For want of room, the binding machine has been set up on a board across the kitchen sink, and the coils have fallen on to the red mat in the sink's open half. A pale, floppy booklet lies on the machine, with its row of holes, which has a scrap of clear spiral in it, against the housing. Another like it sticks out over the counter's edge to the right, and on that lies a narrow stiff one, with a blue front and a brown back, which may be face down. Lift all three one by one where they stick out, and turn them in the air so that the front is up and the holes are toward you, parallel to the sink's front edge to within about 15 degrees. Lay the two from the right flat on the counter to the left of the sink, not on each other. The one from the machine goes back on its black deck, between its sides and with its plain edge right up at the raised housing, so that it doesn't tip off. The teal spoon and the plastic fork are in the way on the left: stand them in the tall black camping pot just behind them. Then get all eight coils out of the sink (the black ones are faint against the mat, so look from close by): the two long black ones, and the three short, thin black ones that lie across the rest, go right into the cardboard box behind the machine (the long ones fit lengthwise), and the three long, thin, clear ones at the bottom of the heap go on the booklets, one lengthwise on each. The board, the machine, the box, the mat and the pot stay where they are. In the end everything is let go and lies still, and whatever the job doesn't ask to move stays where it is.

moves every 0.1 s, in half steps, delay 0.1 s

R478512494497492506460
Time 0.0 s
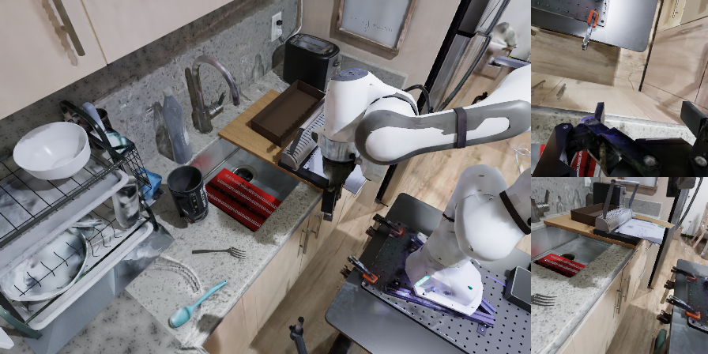C550 R540674368502597476460479411089e650583347

R458522487495482513460
R413546474491464525460
R378566460487452534460
R352582452487442539467
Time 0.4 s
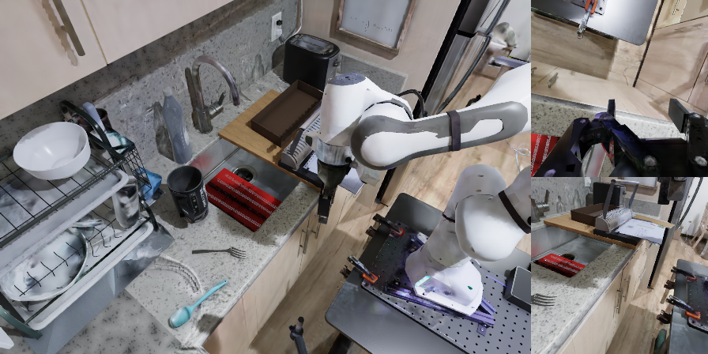C550 R534677366497597475471476407061e647582350

R339592450487438542477
R332594449493436545487
R325590450497438547500
R322588450503440547500
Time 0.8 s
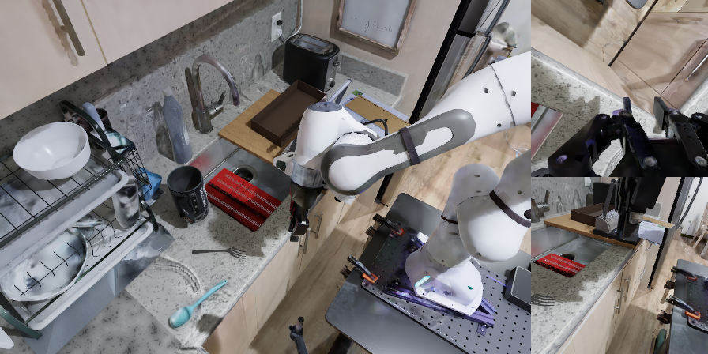C550 R513690357484594469507469405032e630578357

R318586448507440548500
R318586448511442550500
R318588448512444551500
R333582450514452547500
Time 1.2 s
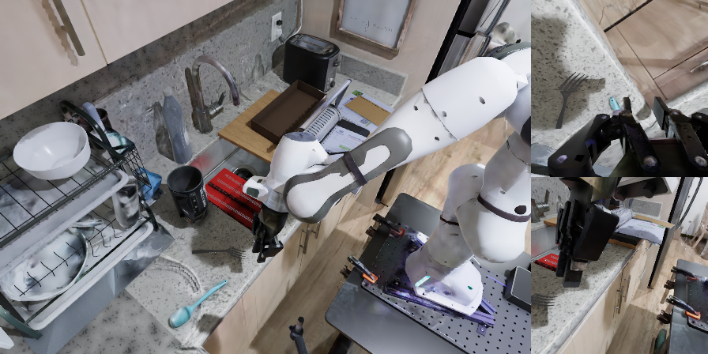C550 R490702349471589465541479411032e606580360

R349574455515458543500
R380556467513468534500
R403538475509476527500
R432518489506486519500
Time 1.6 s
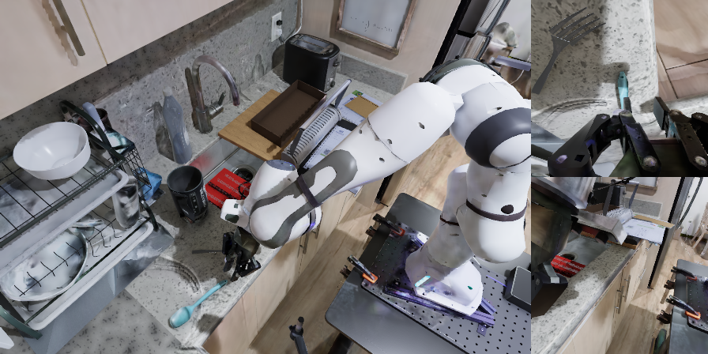C550 R472713342462585464562494421032e587587360

R455504498504494513500
R470496503501498510500
R477492505500500508500
R481492504500500506500
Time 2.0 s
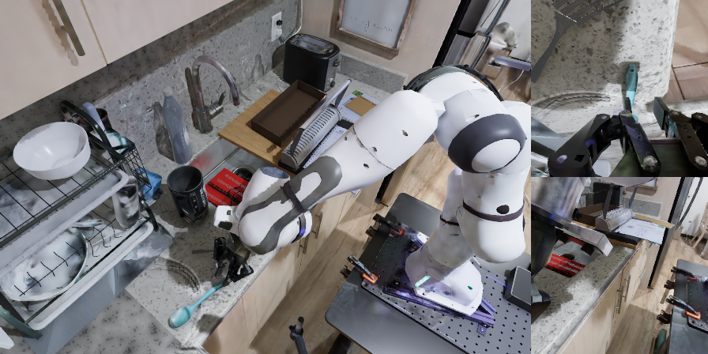C550 R467715340460584464565498424032e582590360

R483492505
R486496502
R490500501
R494502500
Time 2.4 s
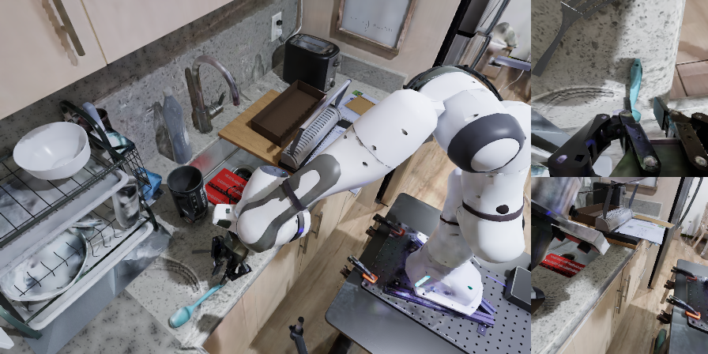C550 R465714341458583464565500424032e582590360

hold
hold
hold
hold
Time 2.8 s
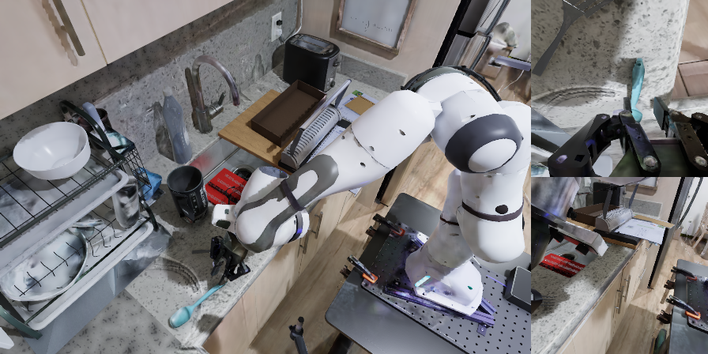C550 R465715341458583464565500424032e581591360

hold
R500520497
R497542494500498500500
R497558494
R495566494
R493556498
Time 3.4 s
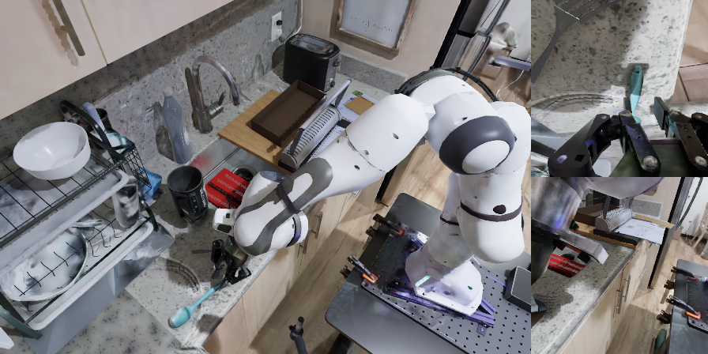C550 R465719340458583464565500424032e579593360

R492542500
R492526500
R493516501
R494508500
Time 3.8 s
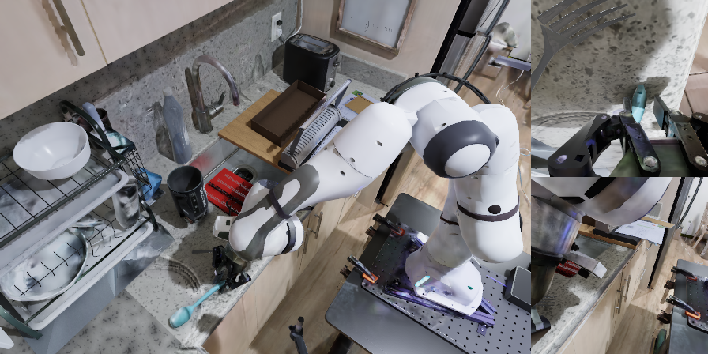C550 R465726340459583463566500424032e574596361

R497504500
R497502500499498501468
R497500500500498500468
R499500501500498500471
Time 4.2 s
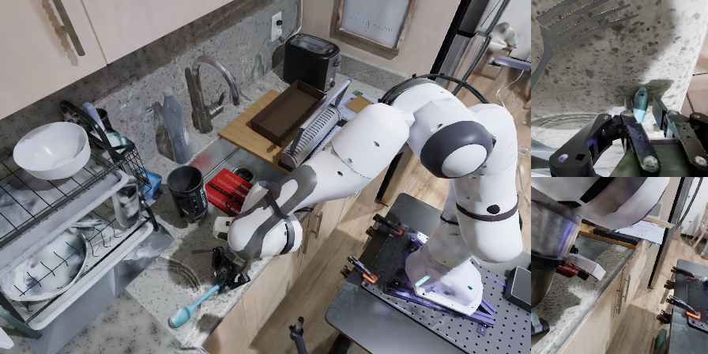C550 R464727340458583463566500425024e573597362

R500502500500500500481
R501502499500500500485
R501502499500500500485
R501476499500500500485
R501452499
R501418499
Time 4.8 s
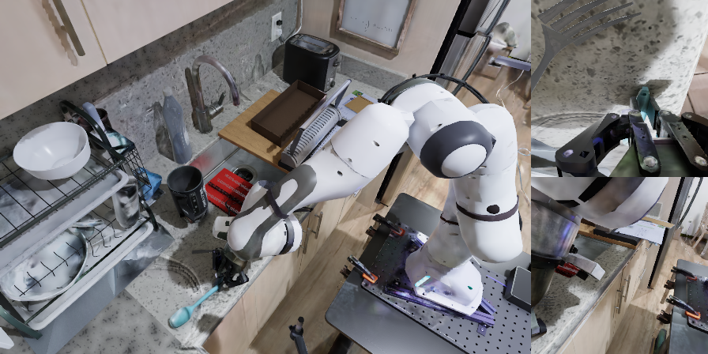C550 R464727340458583463566500425016e574596362

R504388499
R513388499
R521402499
R533438500499500493490
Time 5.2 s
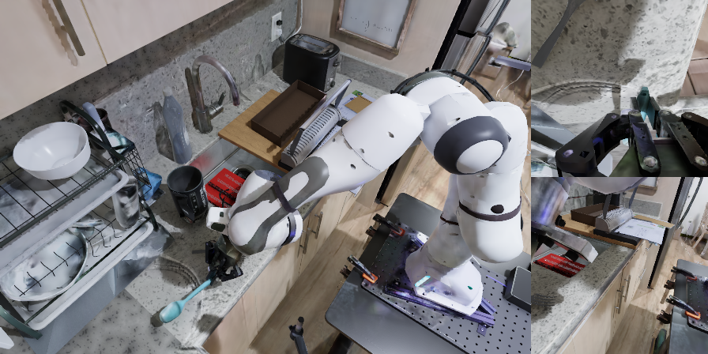C550 R460714340456582463566502425016e578593361

R535470500500500492490
R535488500500500492490
R533496500500502492490
R530494500500502492490
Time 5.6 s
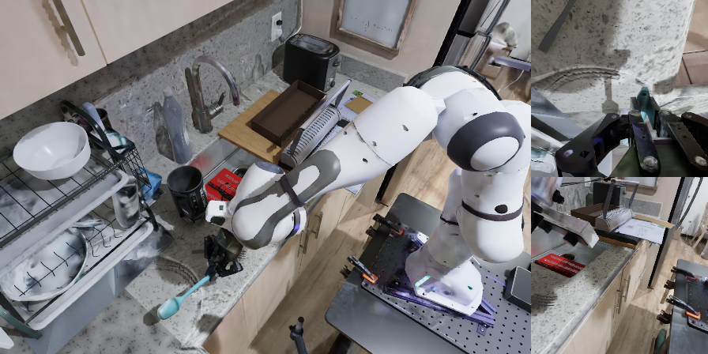C550 R461709339456581463566502425016e582590360

R527492500500502492490
R523490501500502494490
R517490501
R511492500
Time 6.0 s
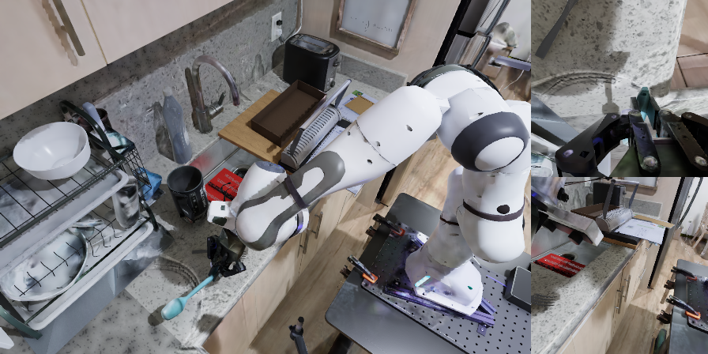C550 R463709339458583463566501425016e583589360

R506498500
hold
R497504500
R496504501
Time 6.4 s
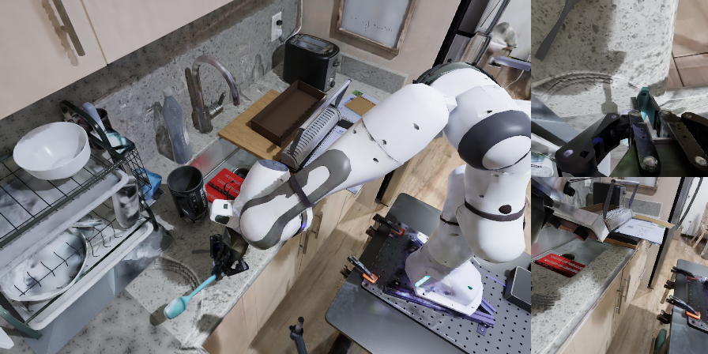C550 R465708339458583463566500425016e585588359

R494504500
R494504500
R494502500
R494502500
R494502500
R494502500
R490486515507492502490
R485468528514484503490
R475428556527468505490
R469394575537456507490
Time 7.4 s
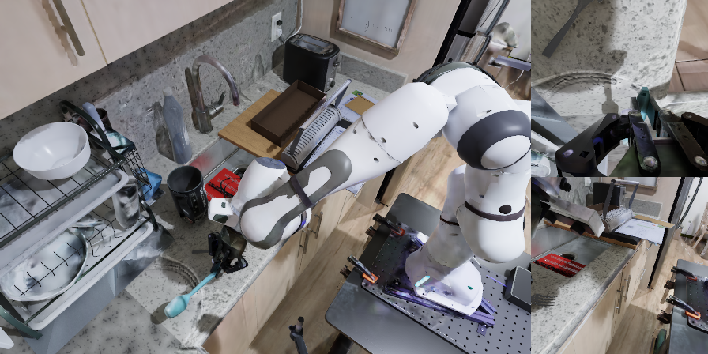C550 R464707342460585466570505429016e586588360

R465364592546450506490
R465348598552446506490
R465344598556444505490
R464346596561444504490
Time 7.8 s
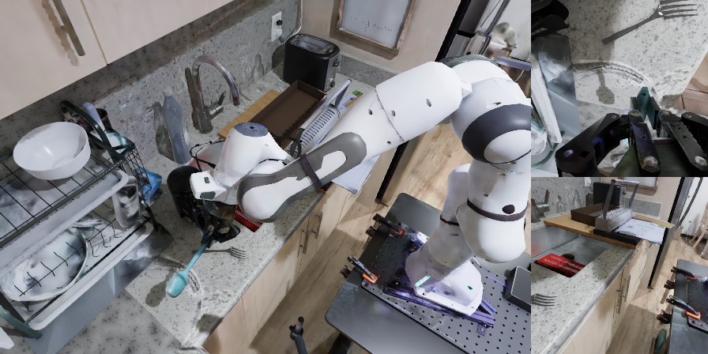C550 R459689357465591478586522453016e590586362

R461352596566442501490
R457356597569440498490
R452360599574440497490
R447362601578440496490
